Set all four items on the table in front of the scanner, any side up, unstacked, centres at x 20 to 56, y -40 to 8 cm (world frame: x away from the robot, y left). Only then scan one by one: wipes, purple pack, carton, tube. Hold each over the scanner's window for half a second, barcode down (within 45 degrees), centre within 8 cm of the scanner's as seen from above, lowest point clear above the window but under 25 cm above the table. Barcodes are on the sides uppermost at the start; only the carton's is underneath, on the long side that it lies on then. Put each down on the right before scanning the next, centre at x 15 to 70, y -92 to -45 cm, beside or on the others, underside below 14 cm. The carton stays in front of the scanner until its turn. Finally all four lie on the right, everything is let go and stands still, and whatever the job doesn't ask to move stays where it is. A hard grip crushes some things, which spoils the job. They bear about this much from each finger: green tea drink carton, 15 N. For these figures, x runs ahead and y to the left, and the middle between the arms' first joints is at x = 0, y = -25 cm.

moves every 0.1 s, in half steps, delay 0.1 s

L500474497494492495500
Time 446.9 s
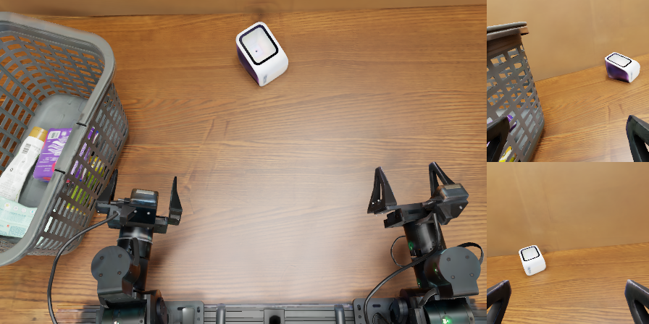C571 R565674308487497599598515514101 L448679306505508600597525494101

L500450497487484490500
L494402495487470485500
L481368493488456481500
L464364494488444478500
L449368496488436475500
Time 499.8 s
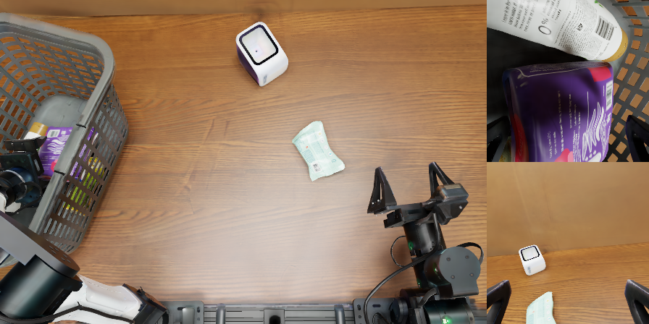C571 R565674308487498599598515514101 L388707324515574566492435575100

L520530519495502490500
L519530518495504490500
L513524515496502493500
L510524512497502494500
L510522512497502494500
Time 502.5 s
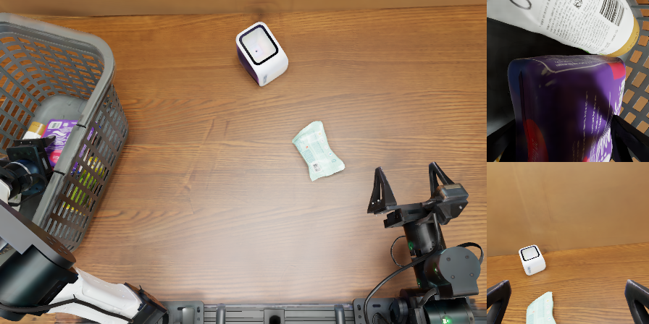C571 R565674308487498599598515514101 L390709328519574564490437577072

L490478499501500501488
L489478500503500503488
L492482500503500503488
L493478499503500503494
L494472497501500501494
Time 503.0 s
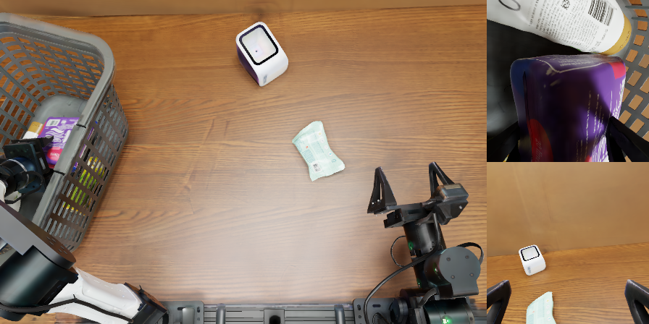C571 R565674308487498599598515514101 L390707328520575563489437577065

L491450497503500503494
L489428497504500504504
L487410499507500507500
L487398499509500508500
L489408500510500510500
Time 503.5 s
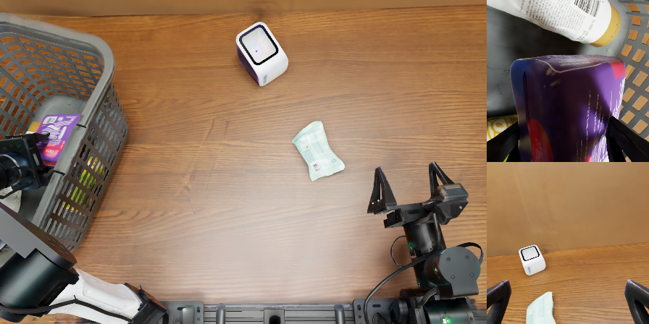C571 R565674308487498599598515514101 L390699328523576561487440579065

L489426500510500510500
L493450496509500508500
L494464495507500507500
L496466496507500507500
L496466496507498507500
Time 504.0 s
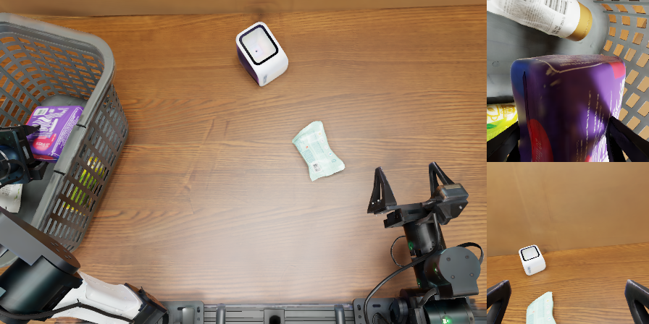C571 R565674308487498599598515514101 L389694328522576562489439579065

L496466496507498507500
L494468495507498507500
L496474496504498504500
L496488496
L497496497
hold
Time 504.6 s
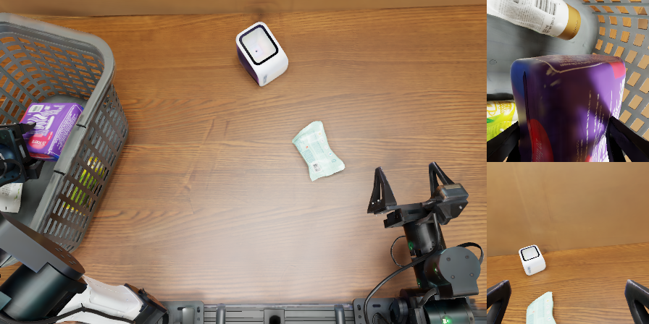C571 R565674308487498599598515514101 L389690328519575564490437577065

hold
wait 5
L504468507506498500500
L510434515513496501500
L516392524520492502500
L526368530523488502500
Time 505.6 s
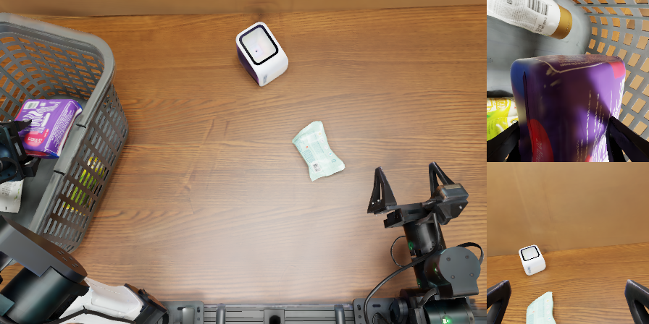C571 R565674308487498599598515514101 L388684328517573566490434575065

L536362532523488499500
L549366535521488495500
L562382531518490495500
L570396528515490495500
L578422519511492497500
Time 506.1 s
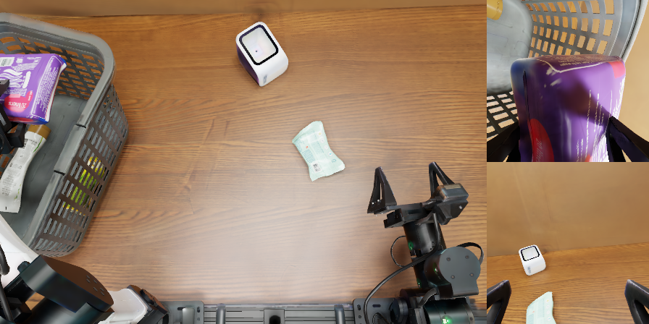C571 R565674308487498599598515514101 L397652334510559580490421560065

L575442513508490500500
L575466511506492503500
L575486508503492503500
L574506506497492500500
L571518507494490500500
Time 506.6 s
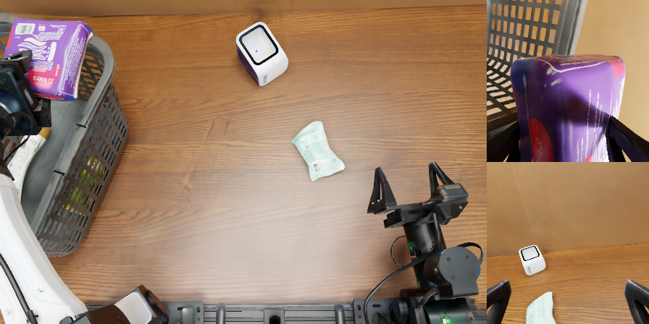C571 R565674308487498599598515514101 L414639336509552585494415552065

L571520507496490502500
L569522505496490504500
L568528504497490506500
L567534505496490507500
L567540505495488506500
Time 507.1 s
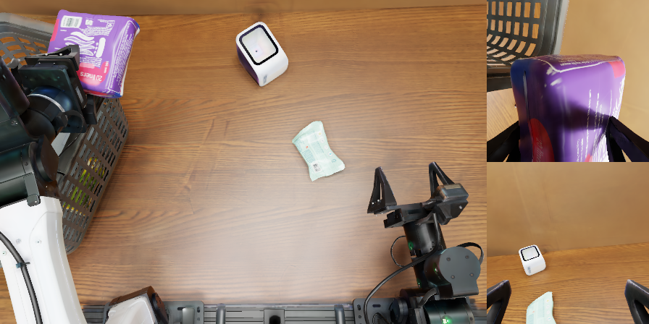C571 R565674308487498599598515514101 L433636336510549587498413549065

L561550508495488506500
L557558507495486509500
L551574507493486507500
L550582506492486509500
L544586506492484509500
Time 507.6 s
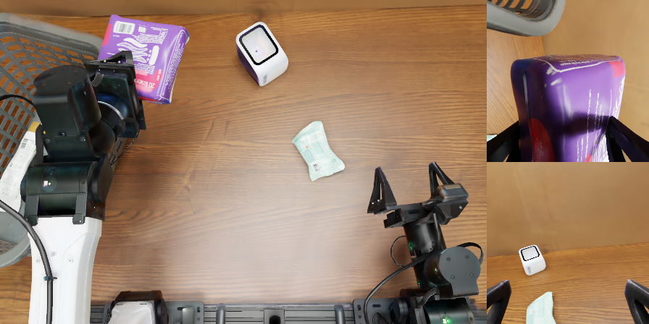C571 R565674308487498599598515514101 L451642336510548587503412548065

L541588503492484509500
L538590503492484509500
L537592502492484509500
L537594502493486510500
L535600503490486510500
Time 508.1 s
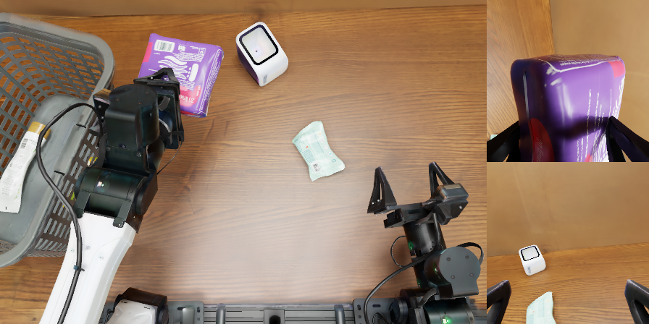C571 R565674308487498599598515514101 L463654336508549587506413548065

L535608503489486512500
L535612503489486512500
L535614500489486512500
L535610498489486512500
L534610496490488513500
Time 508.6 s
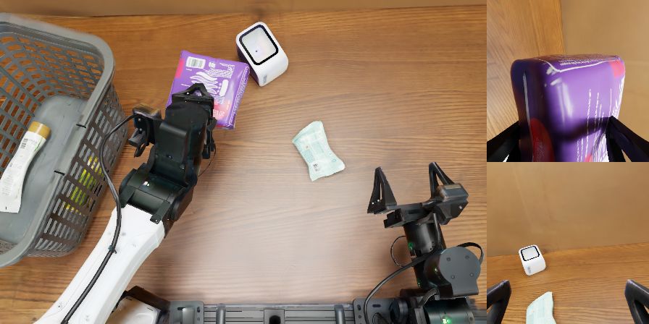C571 R565674308487498599598515514101 L474668337507550586509414550065

L534610493490488513500
L532612492489488514500
L531612491491488516500
L531610491492488514500
L529610486493488516500
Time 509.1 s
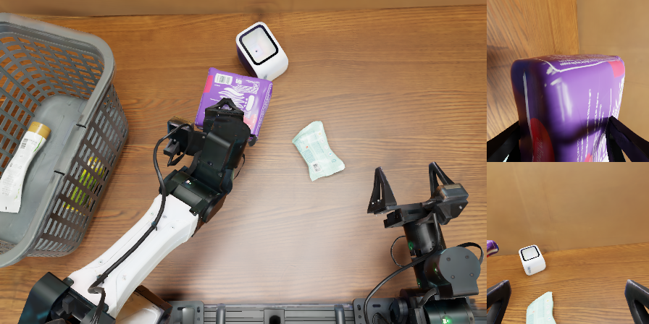C571 R565674308487498599598515514101 L486685337505553585512415552065

L527610487493488516500
L519608485493488516500
L504586484493488513500
L494580483495488511500
L488576486499490510500
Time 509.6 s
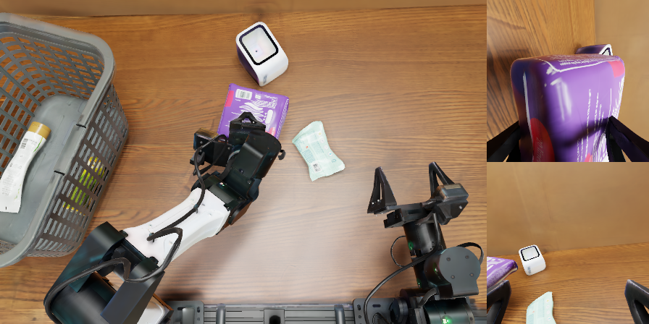C571 R565674308487498599598515514101 L493697337502555584514417554065

L488582483496490513500
L484576479492492514500
L482564481495492511500
L483556484497492509500
L481560482496492510500
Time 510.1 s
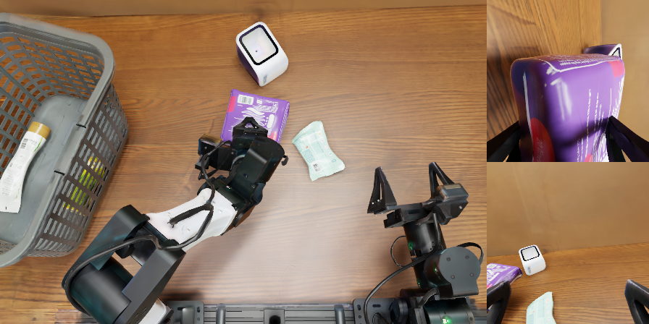C571 R565674308487498599598515514101 L494704338501554584513416553065

L481562479495494511500
L481558479496494513500
L481550479496494513500
L481552479493494513500
L481550479495494511500
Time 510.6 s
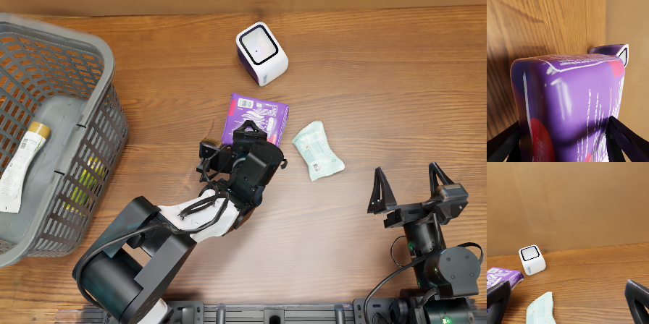C571 R565674308487498599598515514101 L494708338501554584512416553065

L481548479495494511500
L481544479495494511515
L481540479495494511515
L482538481497494511509
L482538481497494511500
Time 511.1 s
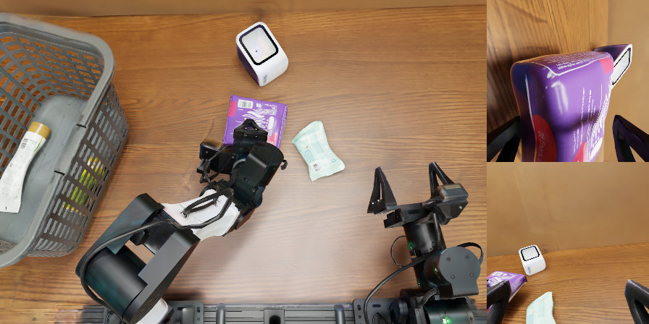C571 R565674308487498599598515514101 L494709338501554584512416553078

L481542479495494511500
L481536482495494511500
L487518490497496506500
L494506495
L497502497
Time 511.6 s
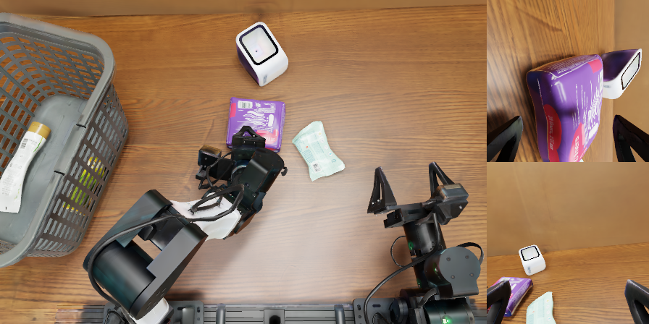C571 R565674308487498599598515514101 L492714336496555583515418555078

hold
hold
L502488480
L503472462
L501438446
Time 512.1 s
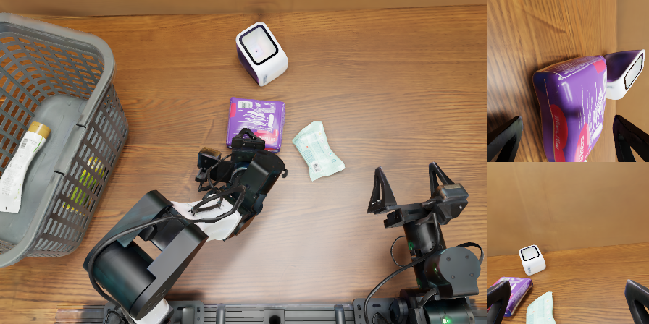C571 R565674308487498599598515514101 L492715333495557582517420557078

L500398450507500496500
L481376465507504496500
L461368480503510500500
L440366496500520506500
L432366510497530509500
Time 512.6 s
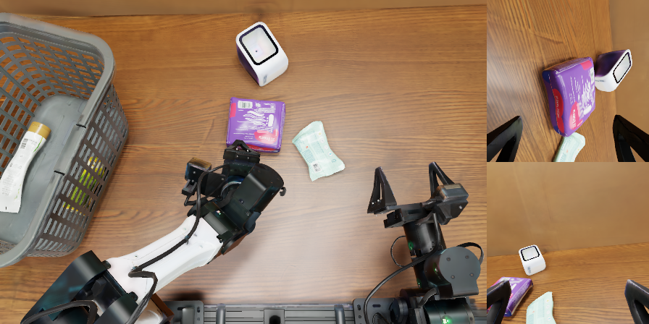C571 R565674308487498599598515514101 L484697321495561579524424560078

L431362517496538513500
L435364513493546516500
L438366510493550516500
L439364509496554516500
L439364506496556516500
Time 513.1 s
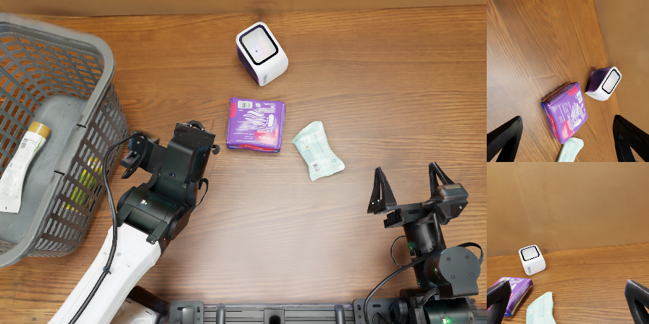C571 R565674308487498599598515514101 L463675323498569572540435564078

L438366502499558516500
L438370502502560516500
L439382503500560517500
L444398504502560518500
L444406507506558517500
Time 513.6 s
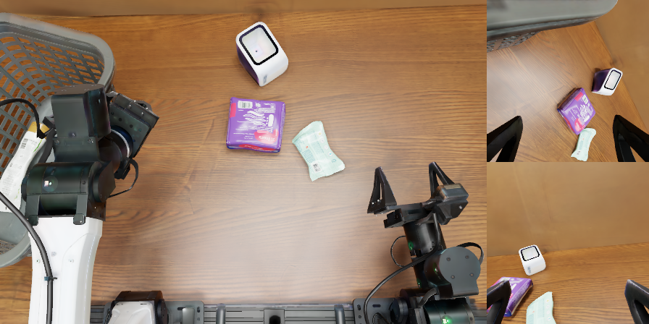C571 R565674308487498599598515514101 L445657322505577564558445561078

L444420507508554515500
L442432506509550514500
L439450506510548512500
L435462507510548512500
L435478507510546512500
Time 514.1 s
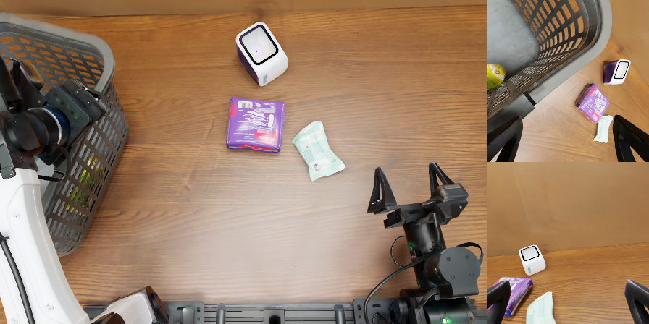C571 R565674308487498599598515514101 L427648322514582555574454549078

L434490509512546514500
L437496506513544512500
L436504503512544511500
L436512503510542512500
L438518505510542512500
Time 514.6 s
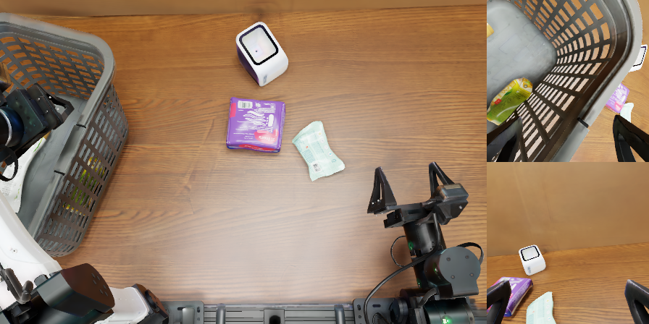C571 R565674308487498599598515514101 L412654322521585548585459535078

L445526500510542512500
L449532496509542511500
L459538491507542510500
L464546488505544510500
L471554481503544508500
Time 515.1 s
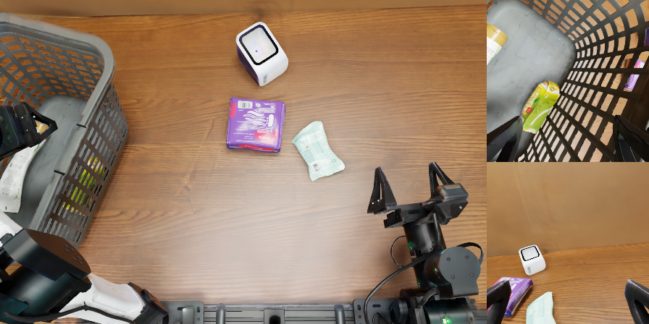C571 R565674308487498599598515514101 L402665320526588541592464518078

L475564474497544509500
L479572467493546507500
L481574465492546506500
L485572464490546505500
L489564465490542505500
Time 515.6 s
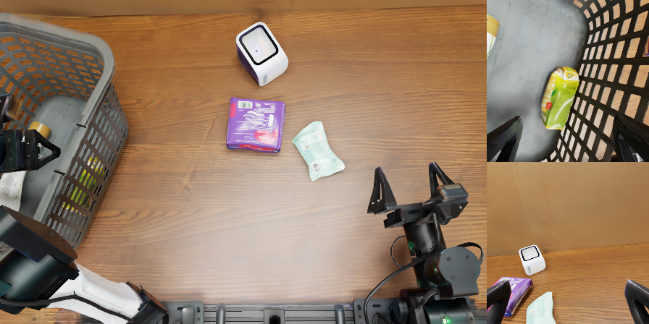C571 R565674308487498599598515514101 L398681315532591524595468494078

L491550472494536503500
L491538475497530503500
L492532479499524501500
L494528483499520501500
L494524486500516500500
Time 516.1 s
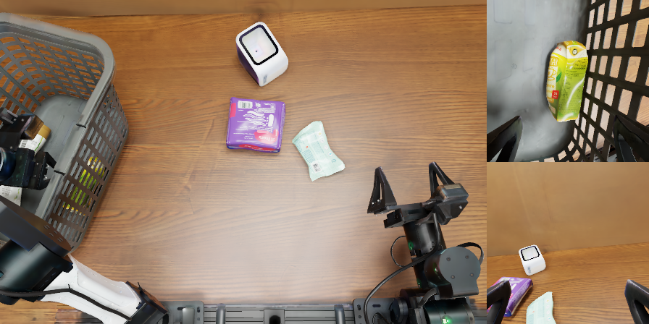C571 R565674308487498599598515514101 L398690310534593512593468479078

L494520489500512500500
L494514492503510500500
L496514493503510500500
L497514494501510499500
L497516494501510499500
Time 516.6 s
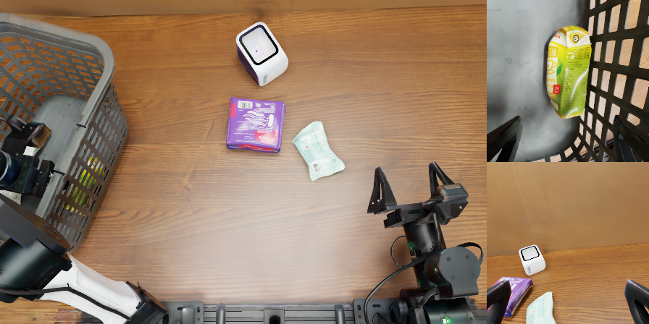C571 R565674308487498599598515514101 L398694307534594506591469474078

L497512497503506497500
L499506499504504496500
L499500501506502497500
L497500503506502497500
L497500503506502497500
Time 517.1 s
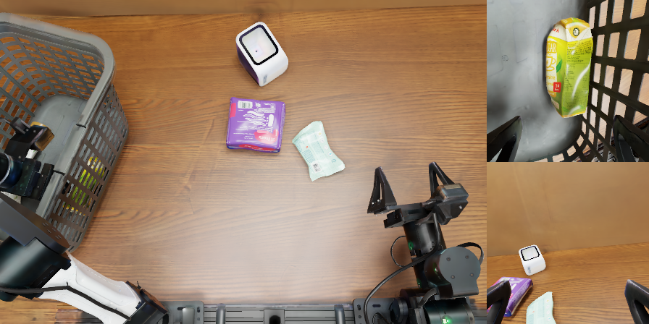C571 R565674308487498599598515514101 L398695306534594504590469471078

L497500503506502497500
L497500503506500497500
L499498504506498497500
L502498504
L503498506
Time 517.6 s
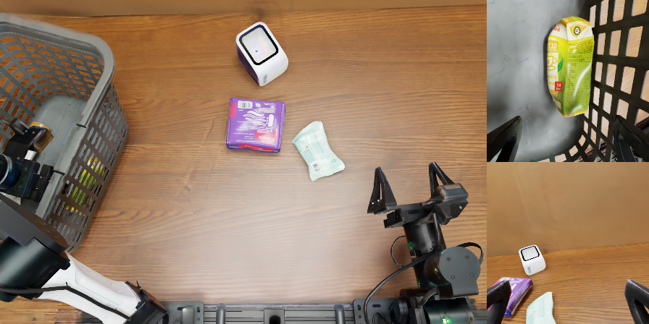C571 R565674308487498599598515514101 L397695306534594505590469470078

L503498503
hold
hold
hold
L509520503500502500500
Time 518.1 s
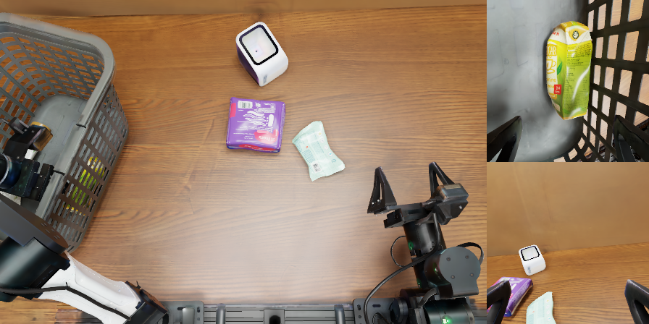C571 R565674308487498599598515514101 L398695307535593506590468470078

L518540504499506501500
L527550503497506500500
L527544503497506500500
L526534508499508501500
L520522505499506501500
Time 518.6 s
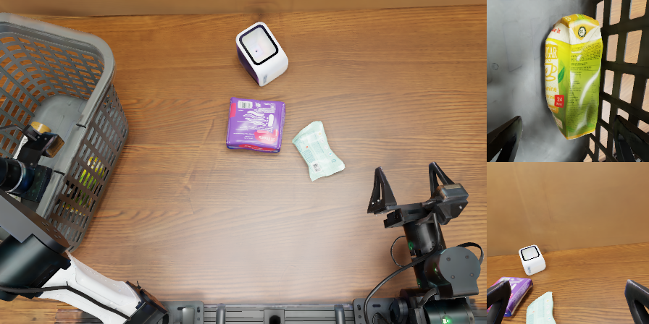C571 R565674308487498599598515514101 L400705307535593506589468468078

L514518505
L511518505
L512518508
L513518507
L511514505
